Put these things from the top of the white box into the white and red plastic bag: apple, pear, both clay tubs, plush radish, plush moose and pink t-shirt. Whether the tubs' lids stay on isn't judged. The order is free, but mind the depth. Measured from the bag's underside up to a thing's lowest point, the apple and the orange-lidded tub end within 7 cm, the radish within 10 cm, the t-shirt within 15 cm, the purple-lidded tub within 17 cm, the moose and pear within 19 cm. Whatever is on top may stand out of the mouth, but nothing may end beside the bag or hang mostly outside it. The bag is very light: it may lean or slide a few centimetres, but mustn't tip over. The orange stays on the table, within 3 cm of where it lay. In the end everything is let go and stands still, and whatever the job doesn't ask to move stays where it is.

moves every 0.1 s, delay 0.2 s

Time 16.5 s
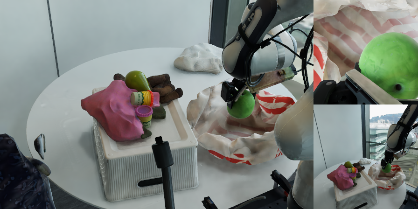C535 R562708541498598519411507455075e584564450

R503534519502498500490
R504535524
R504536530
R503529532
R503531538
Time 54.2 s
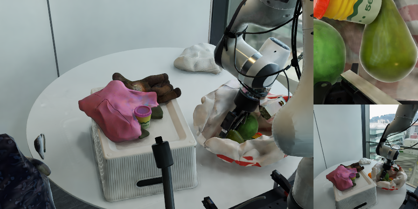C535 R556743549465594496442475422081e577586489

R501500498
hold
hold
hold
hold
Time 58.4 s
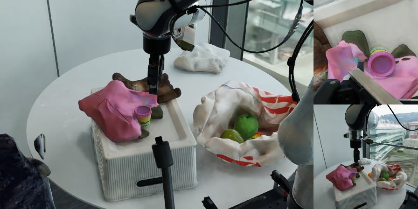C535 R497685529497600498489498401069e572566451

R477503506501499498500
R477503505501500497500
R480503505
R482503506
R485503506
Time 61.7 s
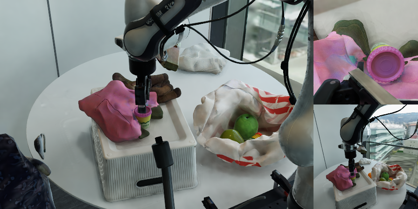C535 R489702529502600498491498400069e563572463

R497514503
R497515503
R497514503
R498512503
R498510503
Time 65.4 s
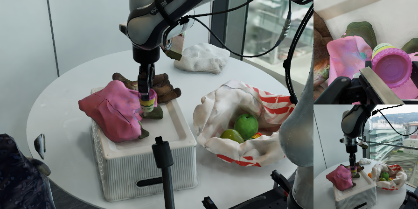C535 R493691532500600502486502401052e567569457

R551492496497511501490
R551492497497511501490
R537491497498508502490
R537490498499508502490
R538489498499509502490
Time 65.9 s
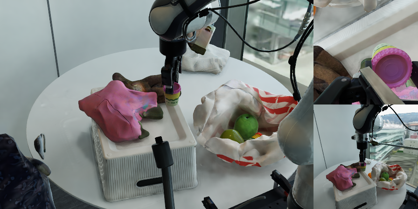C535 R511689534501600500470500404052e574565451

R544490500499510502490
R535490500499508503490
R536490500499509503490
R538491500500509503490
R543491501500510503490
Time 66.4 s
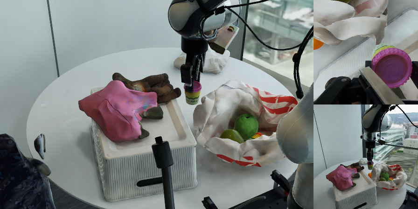C535 R526688536501600499459499409052e578564447

R534491500500508503490
R535491500500508503490
R536491501500509503490
R542491502500510503490
R533491501500508503490
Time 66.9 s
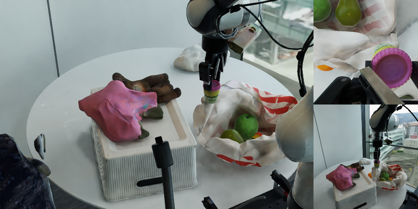C535 R540688537500600498448499415052e582563444

R534494502500510503490
R535498502500511503490
R539500503500514503490
R538510503500511502490
R535518503500508502490
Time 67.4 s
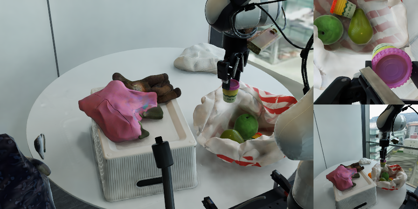C535 R554689539499600498437498422052e585563442

R530525504500505502490
R522535504500502502490
R516541505
R512545505
R507533505
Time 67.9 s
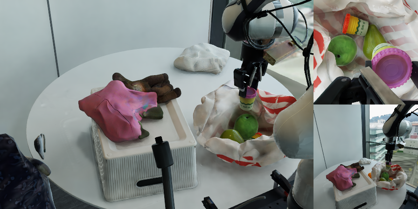C535 R567698540498600499429498429052e585563446

R506534506
R505535507
R506540507
R506532506
R506532506
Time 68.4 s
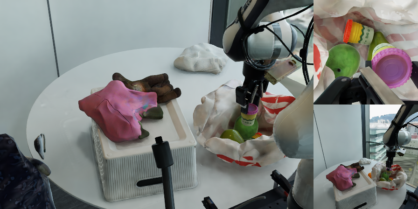C535 R569713540498600499429498429052e583566458

R505529506
R503526507
R502520508
R501517508
R499514509
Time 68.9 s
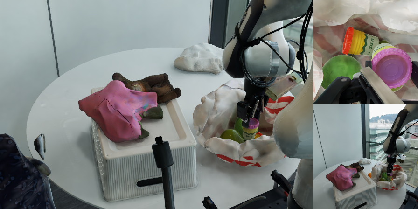C535 R572725540499600498429498429052e581571468

R499512509
R498511509
R497510509
R497509509
R497509508
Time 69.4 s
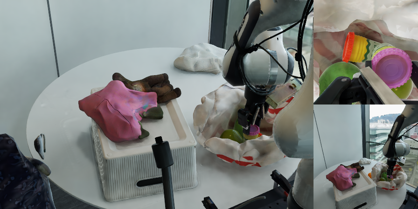C535 R573731540499600498429498429052e580573473

R497508508
R497508507499499502515
R498508506499499502515
R498508506499499502515
R498506506499499502509
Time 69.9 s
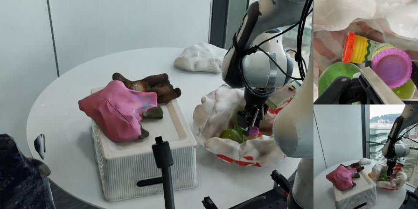C535 R573732540499600499429499429055e579574475

R497503508
R497500508
R497499507
R498500504
hold
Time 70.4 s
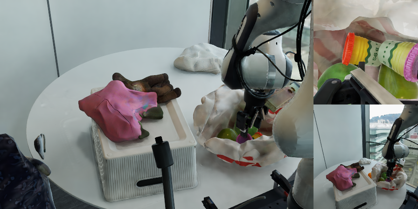C535 R572734541498600499429498429067e579576477

R499500498
R499500497
R499499497
R500499498
hold
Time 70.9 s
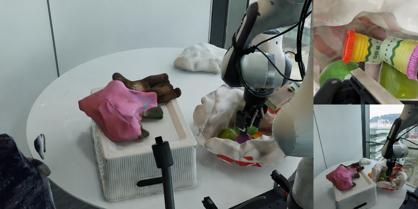C535 R572735542497600498430497429067e580576477

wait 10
R498474500
R496450500
R494428500
R492415498
R489412493
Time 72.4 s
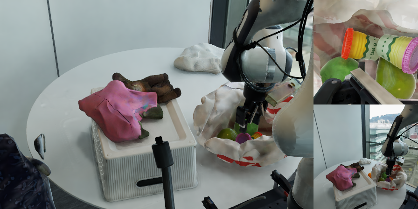C535 R571729542496600497431495428067e581573472

R487414489
R477423484
R467431481
R459452481501504498500
R455469482501506497500
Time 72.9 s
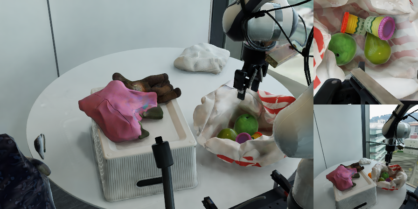C535 R565697541495600497431495428067e585564448

R455483484501508497500
R467493489501507496500
R467498490500507497507
R465500490500507497507
R459500489501507497505
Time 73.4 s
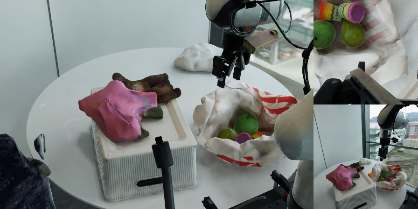C535 R549685535495600498428495431068e586562436

R464500492501506497500
R461500492501506497500
R459500492501506498500
R455501491501507498500
R462502494500506498500
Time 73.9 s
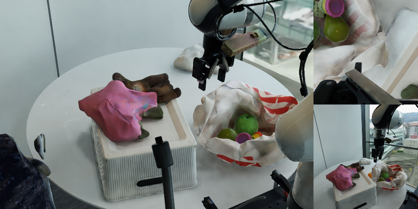C535 R536684530496600499424496435074e584562436

R460503494500506498506
R457504494500506498506
R452504493500507498500
R459505494500506498500
R458505494500506498500
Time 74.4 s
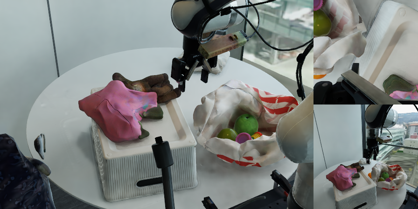C535 R522683526497600500421497439080e582562436

R457505494500506497500
R452504493500507497500
R459505495500506497500
R457505494500506498505
R456505494500506498505
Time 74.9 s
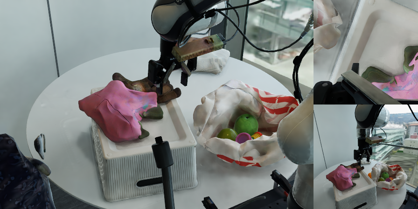C535 R507682521497600500417497444080e578563439

R453505494500506497500
R459506495500506497500
R461506496500505498500
R466507497500505498500
R470506498500505498500
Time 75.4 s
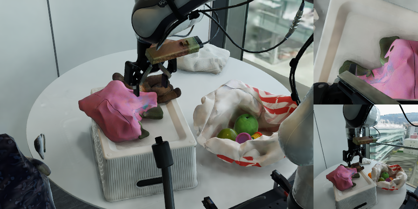C535 R493682517498600499415498448085e574564443

R473506499501504498500
R476506499501504498500
R479506500501504498500
R481506500501503498500
R483506500501503498500
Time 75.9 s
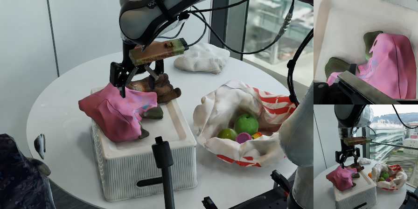C535 R485681515498600499413498450085e571565447

R483507500500503498500
R484507500500503498500
R485507500501503498500
R488507501501502498500
R491507501
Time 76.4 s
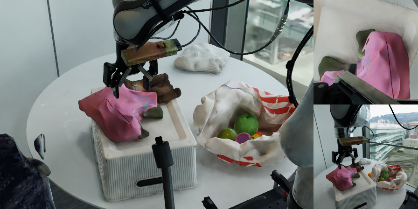C535 R481681514498600499412498452085e569566448

R492506502
R493506502
R493506502
R494506501
R495505501
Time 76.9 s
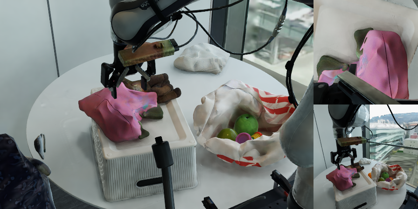C535 R480682514499600500412499452085e568566449

R498503501
hold
hold
R501498500
R501498500
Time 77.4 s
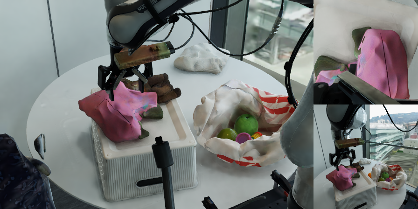C535 R478683514500600500412500453085e567567452

R502499500
R502499500
R502499500
R502499500
R502499500
R502499500
R500514498
R498529497
R497532497500499500500
R494541497
R493545498
R493546499
R494544499
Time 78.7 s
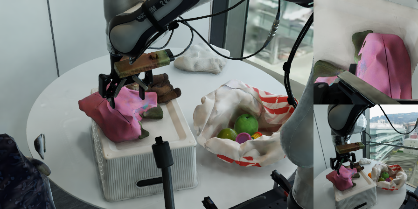C535 R478690514502600499412501452085e565568454

R495535500
R496530501
R496525501
R497522501
R497520500
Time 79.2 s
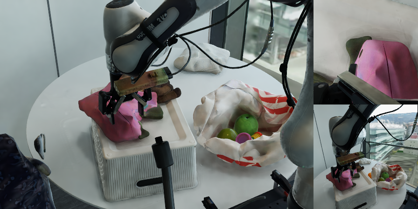C535 R477703513502600499412501452085e561572460

R497518500
R497516500
R497516500
R498516500
R498514500
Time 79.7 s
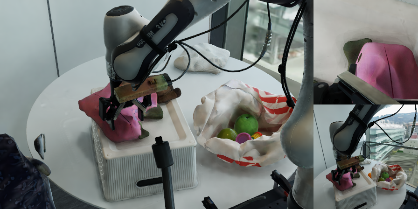C535 R477708513502600499412501452085e559573463

R498512500
R498510500
R498508500501500502460
R498507500501500502460
R498507500501500502460
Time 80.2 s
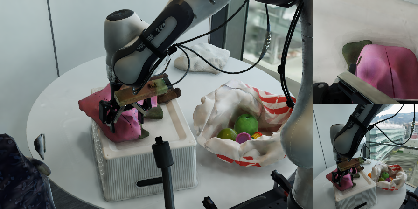C535 R477710513502600499412501452084e558574464

R498507500501500502460
R499506500501500502460
R499504500501500501460
R499504499500500501460
R498504497500499501466
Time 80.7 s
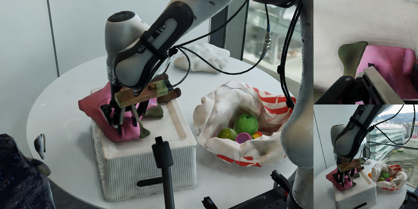C535 R477711514501600500412500452040e558574464

R498504496500499501467
R498504496500498501467
R498504496
R498504496
R498504496
R498504496
R498504496
R498504496
R498504496
R498504496
R498504496
R498504496
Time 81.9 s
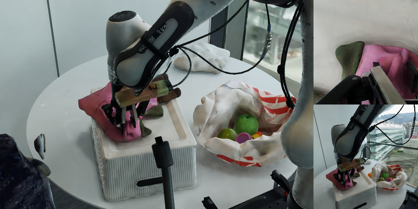C535 R477711514500600500412500453034e558574464

R498504496
R498504496
R498504496
R498504496
R498504496
R498504496
R498504496
R498503497
R499502497
R499500498
R499499498
R499498498
R499497498
R499495498
R499493498
R499486497
R499479497
R500480497
R500482496
R501486494
R501489493
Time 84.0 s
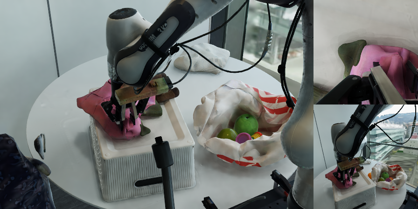C535 R477708515499600502412500453034e559574463

R501490493497498499490
R501491493497498499490
R501491494
R500493496
R500496498
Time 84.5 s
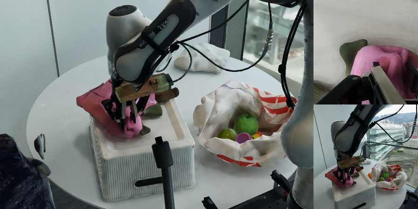C535 R477707515500600501412500453033e559573462

hold
R501501502
R501502503
R501502503
R500502503
